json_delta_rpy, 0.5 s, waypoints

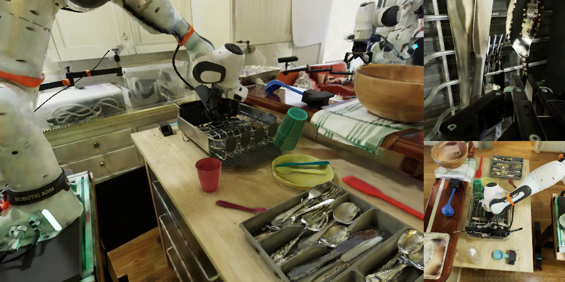R 633 153 73, 2 44 -90, 2 90 44, 7. Camera 187 -644 428, 41 80 -44, 87 -48 -5

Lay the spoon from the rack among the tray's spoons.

{"arm": {"position": {"x": -7.4, "y": -103.1, "z": 122.1}, "rotation": {"roll": -0.8, "pitch": 0.6, "yaw": 0.1}, "grip": 0.00}}
